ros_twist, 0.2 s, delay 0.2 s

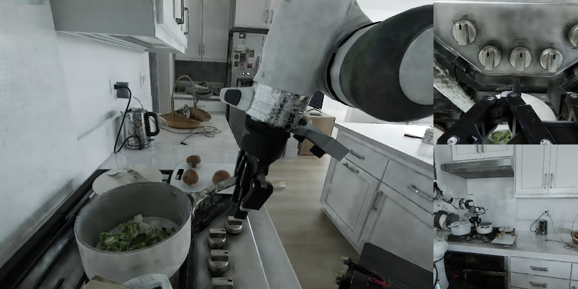R 399 307 169, 17 11 -98, -71 70 -4, 34. Camera 225 584 408, 61 -71 -35, -75 -66 5

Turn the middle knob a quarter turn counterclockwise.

twist: {linear: {x: 0.014, y: 0.012, z: -0.089}, angular: {x: 0.00, y: 0.00, z: -0.01}}
gripper: {position: 0.034}
